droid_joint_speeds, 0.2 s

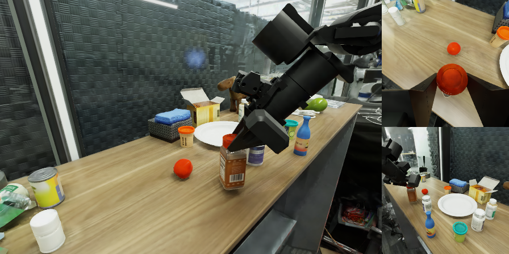R joints 32 104 75 -20 0 0, 410 256 111, 55 35 -76, 53 -85 0, 39. Camera 214 554 277, 68 -64 -36, -69 -72 -2

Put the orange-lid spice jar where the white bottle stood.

[0.04, 0.04, 0.21, -0.19, 0.03, 0.02, 0.61]
